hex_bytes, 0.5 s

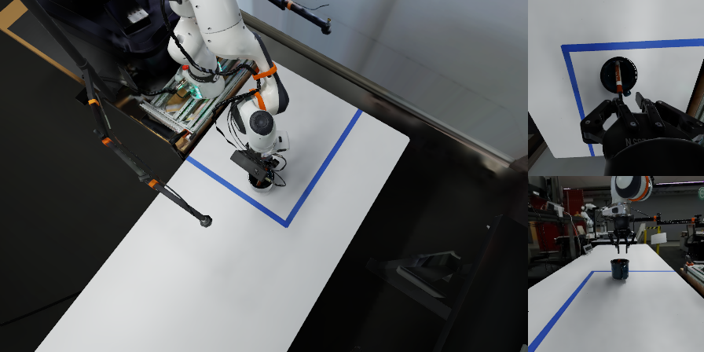R -4 1159 408, 0 100 2, -79 -1 62, 36. Camera 1310, 0 96 29, 100 0 0

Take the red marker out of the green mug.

86B7BF86F7F480D751981
